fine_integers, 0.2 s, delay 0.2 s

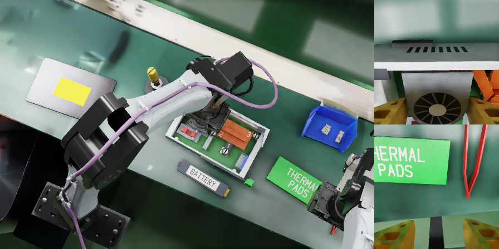R 218 -257 103, 0 0 -100, -10 -99 0, 39. L 320 64 39, 0 0 -100, -11 -99 0, 50. Camera 57 -7 1064, 22 9 -97, 39 -92 0
21791,-25701,10307,31371,-1650,-35,3924,31963,6369,3857,31360,-1758,-49,4964

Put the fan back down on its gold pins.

21791,-25703,10302,31370,-1652,-36,3950,31870,6373,3076,31346,-1712,-51,3912
